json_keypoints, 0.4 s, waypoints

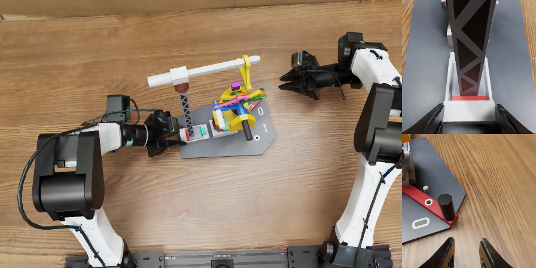R 459 -184 63, 13 86 -50, 99 -16 -1, 22. L 334 108 24, 14 -85 -51, -99 -16 1, 43. Camera 34 27 900, 33 2 -94, -4 -100 -4
{"right": {"points": [443.7, -287.0, 123.3, 438.2, -181.0, 63.6, 480.1, -187.6, 63.1]}, "left": {"points": [317.9, 209.2, 85.5, 303.4, 102.4, 24.1, 365.1, 112.7, 23.5]}}

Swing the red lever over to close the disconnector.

{"right": {"points": [443.6, -287.0, 123.1, 438.5, -181.0, 63.4, 479.6, -187.5, 62.9]}, "left": {"points": [342.5, 225.8, 86.8, 343.3, 120.8, 27.9, 363.2, 122.2, 29.0]}}
